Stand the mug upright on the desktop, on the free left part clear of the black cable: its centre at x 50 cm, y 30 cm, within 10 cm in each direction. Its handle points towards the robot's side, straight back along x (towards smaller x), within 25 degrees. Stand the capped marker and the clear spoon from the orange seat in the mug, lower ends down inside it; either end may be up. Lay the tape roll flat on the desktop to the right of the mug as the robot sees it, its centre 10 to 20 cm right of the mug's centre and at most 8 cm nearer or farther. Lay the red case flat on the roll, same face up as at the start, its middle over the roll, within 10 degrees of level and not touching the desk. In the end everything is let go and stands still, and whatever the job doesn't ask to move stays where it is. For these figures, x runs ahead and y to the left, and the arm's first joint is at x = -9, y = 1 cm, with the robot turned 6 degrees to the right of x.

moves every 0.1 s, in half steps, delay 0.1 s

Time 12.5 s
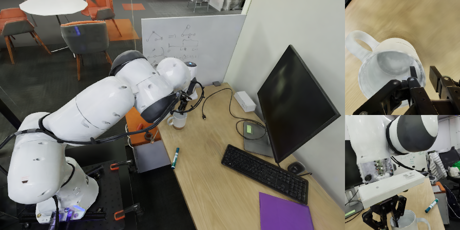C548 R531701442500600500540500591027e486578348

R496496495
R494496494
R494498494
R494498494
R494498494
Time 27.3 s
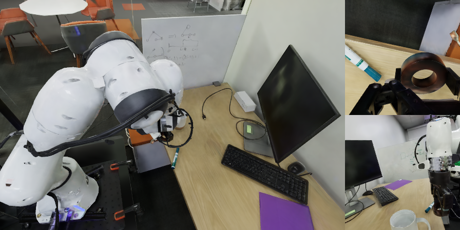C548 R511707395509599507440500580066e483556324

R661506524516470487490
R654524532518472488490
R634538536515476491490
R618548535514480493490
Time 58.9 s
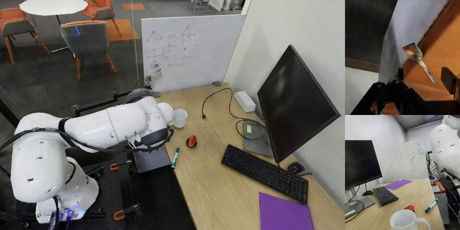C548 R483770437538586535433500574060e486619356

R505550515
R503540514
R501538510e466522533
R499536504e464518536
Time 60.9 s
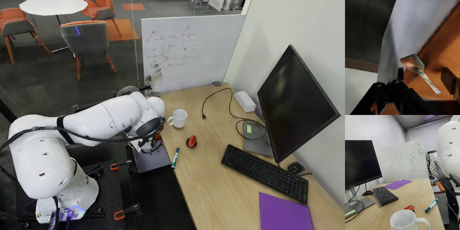C548 R484777441539585536433499574057e477623366

R488500490496488502483
R487502484494482501493
R480504480492472502500e493488510
R471504479492464502500e492488512
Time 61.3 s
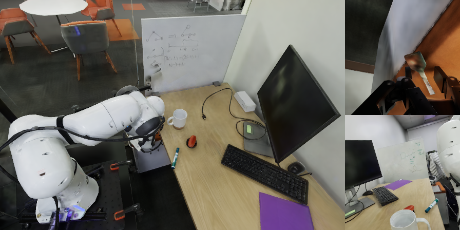C548 R483777442536585538430498571039e476623367

R465504480492462502500
R464504481492464502500
R468504484493472503500
R472504484494478501500
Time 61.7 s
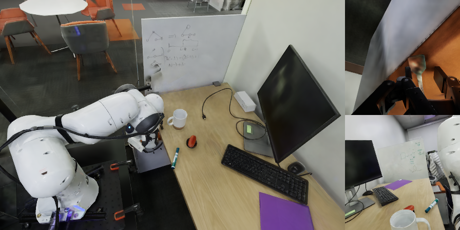C548 R480777441529587540421499561039e475622368

R478504486496484499500
R483504486496486499500
R483504486497488501500
R484504487497490501500
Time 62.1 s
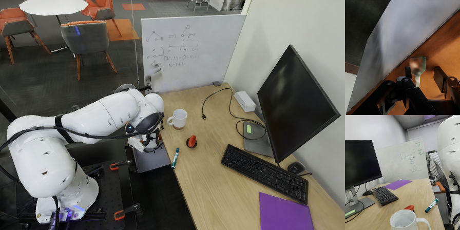C548 R479777441527587540418499557039e475622368

R485504486498492499500
R487504487498492499500
R487504487498494499500
R487504487
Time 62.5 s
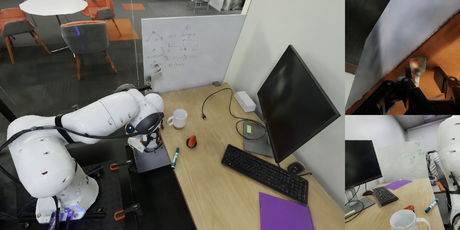C548 R478777441527587541417499555039e475622368

R487504487
R487504487
R493504493500498500461
R499502497500500500461
R502502497500500500464
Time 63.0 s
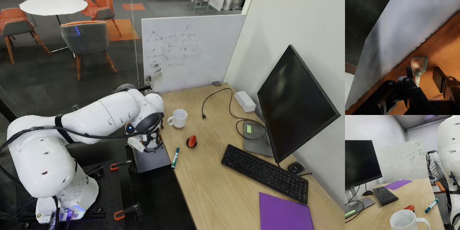C548 R478777441526587541417499555032e475621368

R500500500
R500500500500500500505
R500500500500500500505
R500500500500500500505
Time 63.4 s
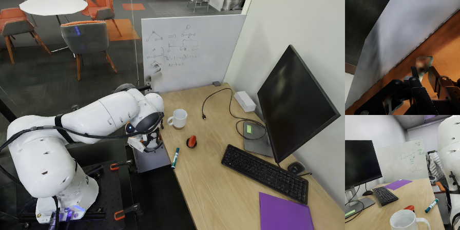C548 R478776441526588541416499555027e475621369

hold
hold
R502500501500500500473
R502500501500500500473
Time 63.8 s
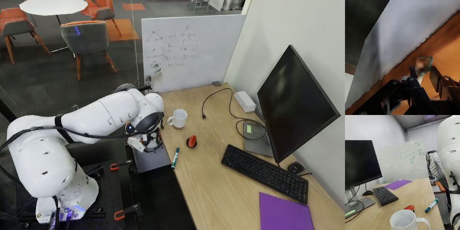C548 R478776441526588541416499555026e475621369

R502500501500500500476
R500502500500500500478
R500502500500500500478
R500500500500500500478
hold
R500502500
R500496500
R500492500
R500478500
R500464500
R499438502498502499490
R499412502498504499490
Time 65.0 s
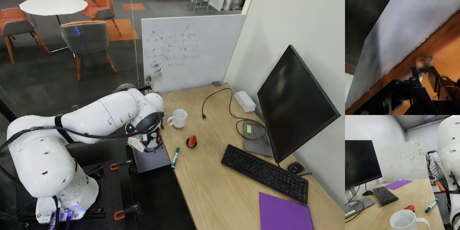C548 R478776441526588541417499555022e475620369

R493376500491516503490
R486348496485526509490
R469340482480538523490e492334502
R455340470479548532490e495334489
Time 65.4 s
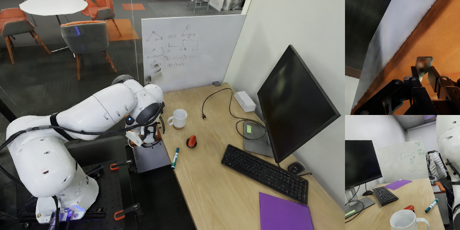C548 R476764443525591534423497564022e475609370

R446352455481554543490
R441368440484558549490
R445380435489560553490
R447388434493562555490
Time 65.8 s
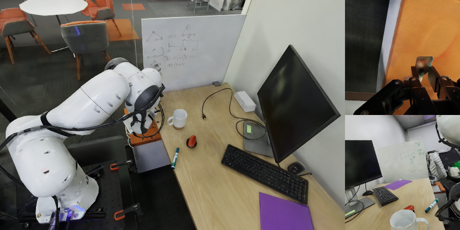C548 R467744442509597521452485586022e475591367

R452388435494560556490
R455388437496556557490
R460380440497550555490
R464374445498546554490
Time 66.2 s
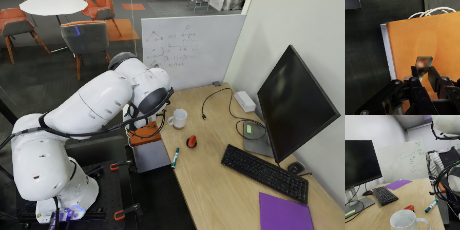C548 R462732438489597520484478596022e482583357

R474366452498540551490
R483362453497536548490
R499352458499532545490
R511346464500530543490
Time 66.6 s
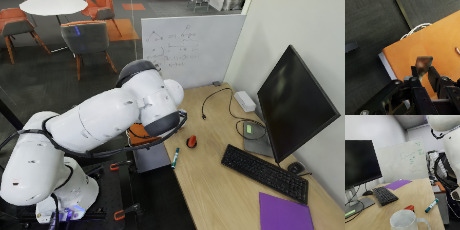C548 R460715435469591527516477596022e493579336

R531344468502528540490
R545344475504528538490
R562346479506528538490
R575350485509528537490
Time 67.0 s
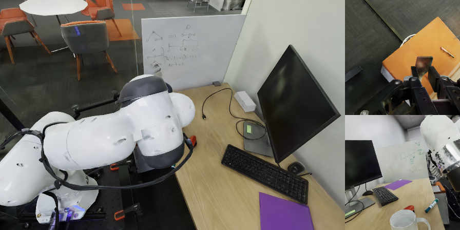C548 R469690433457582537541482589022e496577311

R589354489511528534490e490506376
R600358494514530530490e488508391
R615364496516530527490
R624370498516528523490
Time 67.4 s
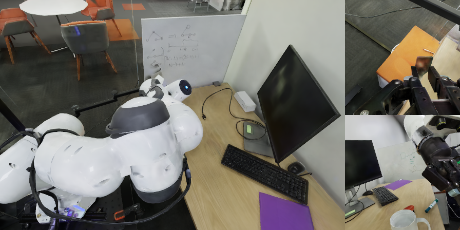C548 R486670432453573550561485578022e495577294

R634382497519528522490
R641392497520530520490
R628418495520526518490
R611440491519520515490
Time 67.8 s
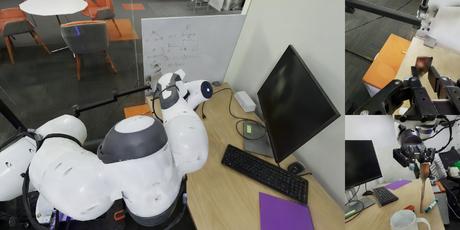C548 R508656432458563565576485564022e495580286

R579466492516512513490
R559482494514508512490
R539498495512502508490
R530508491510500507490
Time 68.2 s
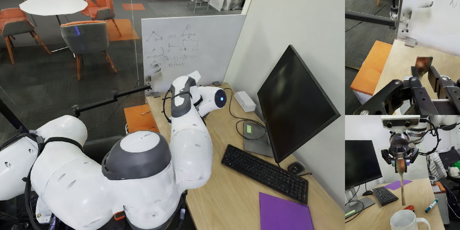C548 R519654432461557572582486556022e495586283

R521514490507498504490
R517514492505498503490e504518498
R512508493504496501490
R508502496503496499490
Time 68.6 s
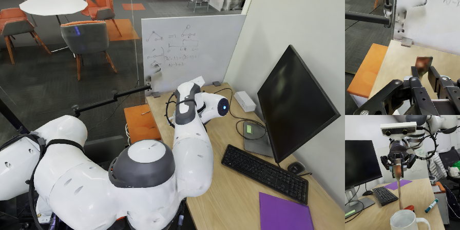C548 R523659432461553575584487553022e496591282

R505494496504494498490
R502488497502494497490
R502486494502494497490
R502486494501494496490
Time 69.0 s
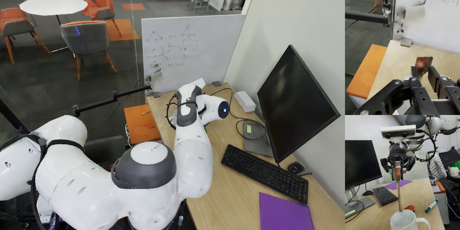C548 R524659432460552575584487553022e497593282

R500486493501494496490
R500486493
R499488494
R500492493
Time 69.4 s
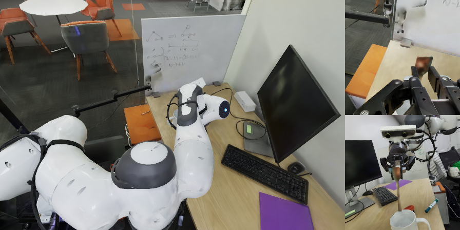C548 R524659432460552575583486554022e497593282

R500496493
R500500493
R500500493
R499500494
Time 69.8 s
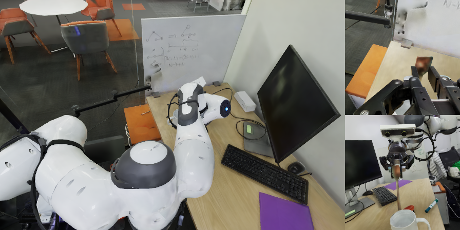C548 R524658432459552575582485555022e497592282

R498500496
R497502498
R497502498
R496502499
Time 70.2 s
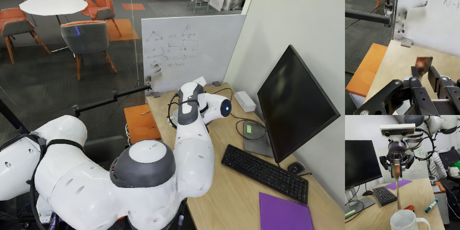C548 R524658431459553574582485555022e497592282

R497502498
hold
hold
hold
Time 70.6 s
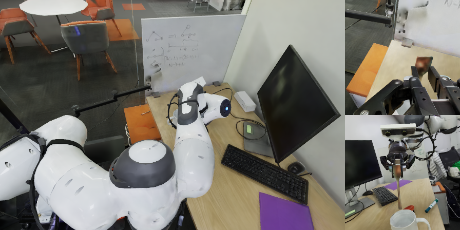C548 R524658431459553574582485556022e496592282

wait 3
R503510502502502501490
R506518502
R511542502502502504490
R514560504
R513578509505504503490
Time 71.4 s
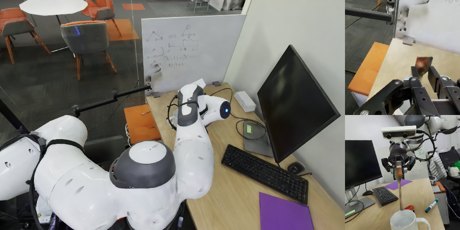C548 R524662429459554573582487555022e497593282

R514586519508504503490
R512588525511502502490
R509586530511502502490
R509576530509502501490e515562529
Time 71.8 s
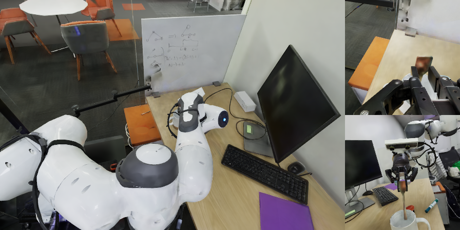C548 R525673427459554574583488555022e497596283

R507568529507502500490e514552530
R506556528507502500490
R507546526506502499490
R505534525506502499490
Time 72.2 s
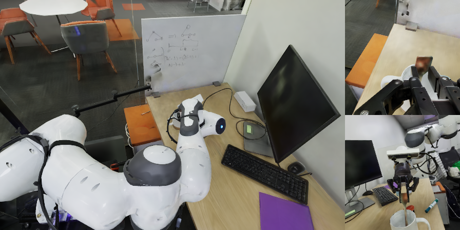C548 R525682428459553574583488555022e499601285

R503528524506502499490
R503520524507502500490
R502516523507502500490e505518518
R502514523506502502490e505518518
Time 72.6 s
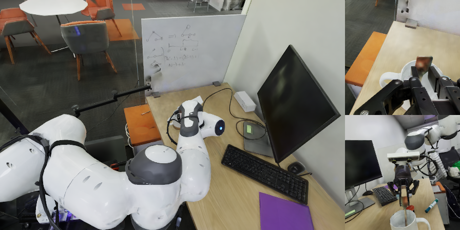C548 R525684428459553574583487555022e499602286

R502514523
R500512522
R500512522
R500510519
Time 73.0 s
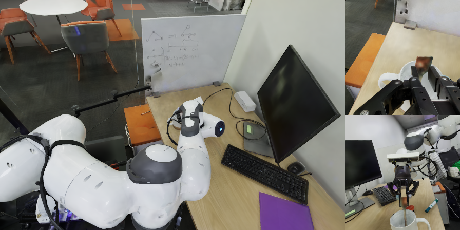C548 R525685429459552575583487554022e499603287

R500508514
R502504508
hold
hold
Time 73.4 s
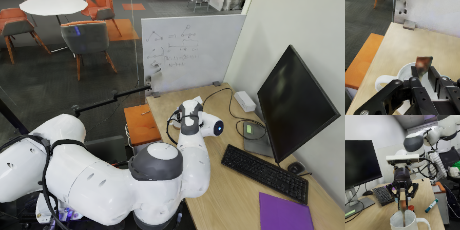C548 R525686431459551576583487554022e500604288

hold
R499496497
R497496498
R497496498
R497496498
R497496498
R497496498
R497496498
R497496498
R497496498
R497498498
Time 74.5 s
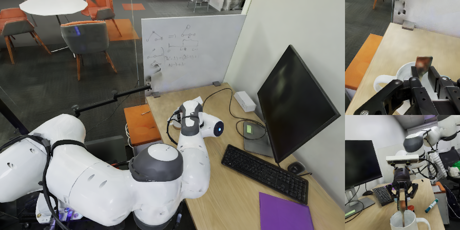C548 R526686431460551576583486553022e500605288

hold
hold
hold
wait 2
R501500498498498499526
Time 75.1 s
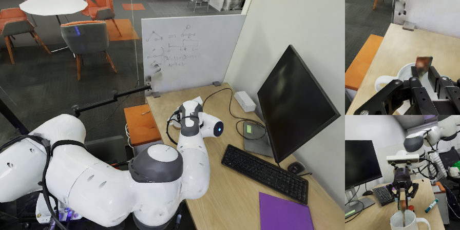C548 R525686431459551576583487553022e500605288

R501500498498498499526
R501500498498498499526
R501502498498498499517
R501502498498498499507
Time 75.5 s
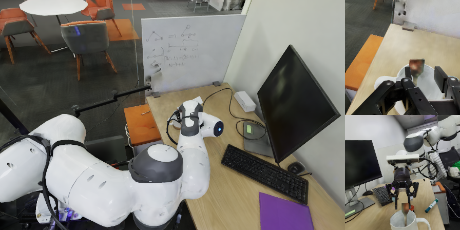C548 R525686431459550576583486553044e500605288

hold
hold
hold
R503496492
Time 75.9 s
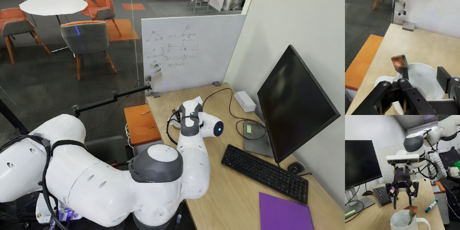C548 R525686431459551576583486554048e500604288

R508490488
R516474472
R524458456
R527450437497504501500
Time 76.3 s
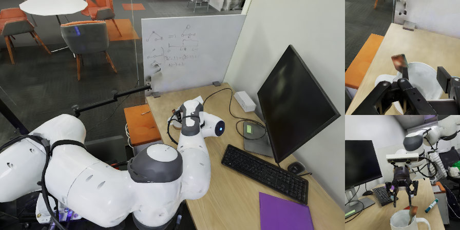C548 R527683429459551576583486554048e499602285

R527446422496508499500
R514462409492514502500
R500480402489518505500
R481514380484528506500
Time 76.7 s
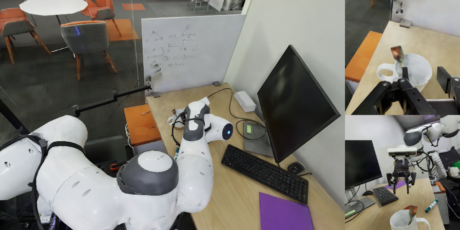C548 R532678419463553576584485552048e496598278

R469540362481538507500e438428412
R458562348480548508500
R452572339480554508500
R447570343485556509500
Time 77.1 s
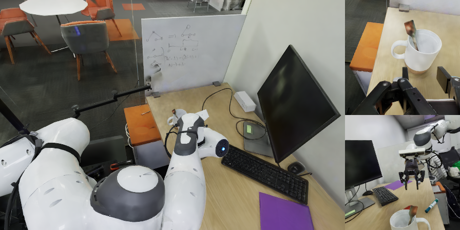C548 R531684399474558577592491538048e488591265

R446566349487558508500
R449558366492556509500
R452550380495552508500
R461540403498546506500
